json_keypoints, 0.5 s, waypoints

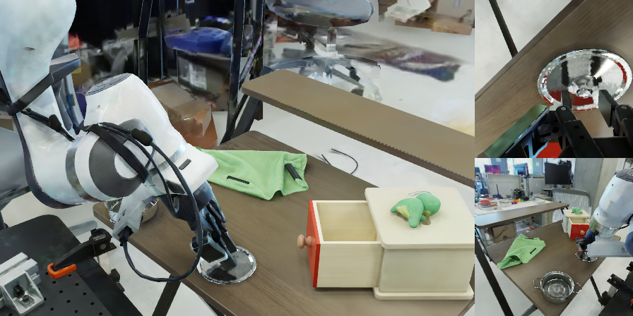R 514 41 22, 38 -27 -88, 57 82 -1, 36. Camera 97 -582 649, 49 71 -51, 82 -57 0
{"arm": {"points": [468.4, 74.0, 127.8, 498.2, 18.3, 22.0, 530.1, 64.1, 21.6]}}

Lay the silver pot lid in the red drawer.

{"arm": {"points": [468.0, 74.9, 128.8, 508.1, 34.1, 22.8, 519.7, 50.4, 22.8]}}
